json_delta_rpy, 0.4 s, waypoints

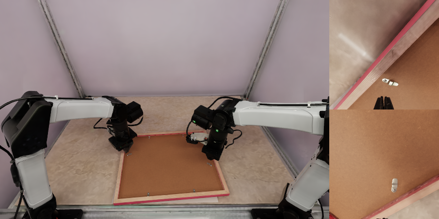R 197 -179 91, 2 2 -100, 85 -52 0, 0. L 257 179 58, -2 1 -100, 70 -72 -2, 0. Camera -174 3 649, 77 0 -64, 0 -100 -1

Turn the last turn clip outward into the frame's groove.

{"right": {"position": {"x": 6.0, "y": -23.8, "z": -26.7}, "rotation": {"roll": -1.7, "pitch": 2.3, "yaw": 15.7}}, "left": {"position": {"x": 0.8, "y": -0.1, "z": -5.8}, "rotation": {"roll": -0.3, "pitch": -0.2, "yaw": 0.9}}}
